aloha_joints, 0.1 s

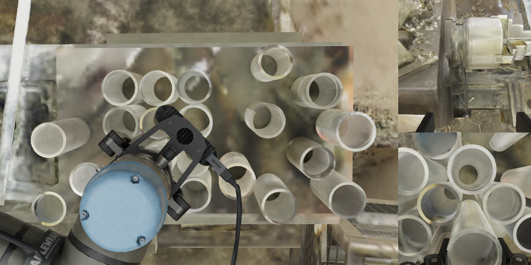R joints -115 -125 -68 -78 91 20, 596 -707 183, 0 0 -100, -71 -70 0, 52. L joints -45 -54 -109 -86 72 41, 375 343 441, 48 -1 -88, -1 -100 0, 88. Camera 699 -793 1008, -7 2 -100, -1 -100 -2
[-0.790, -0.947, -1.911, -1.495, 1.252, 0.721, 1.00, -2.011, -2.178, -1.183, -1.369, 1.593, 0.344, 0.60]

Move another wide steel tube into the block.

[-0.790, -0.947, -1.911, -1.495, 1.252, 0.721, 1.00, -2.012, -2.204, -1.218, -1.309, 1.594, 0.343, 0.42]
